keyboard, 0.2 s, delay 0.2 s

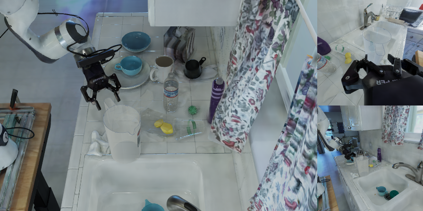R -190 999 888, 45 55 -70, -84 -2 -55, 76. Camera 1174, -1 75 66, 100 1 0

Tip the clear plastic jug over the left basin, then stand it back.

> r1 x59
